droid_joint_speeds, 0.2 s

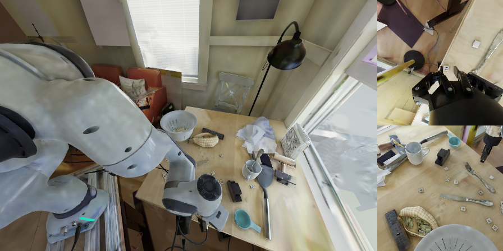R joints -26 29 -6 -133 5 160 -12, 425 -272 27, -2 0 -100, 39 92 0, 39. Camera 330 -358 709, 35 64 -68, 87 -49 -2

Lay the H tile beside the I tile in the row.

[0.00, 0.00, 0.00, 0.00, 0.00, 0.00, 0.00, 0.56]
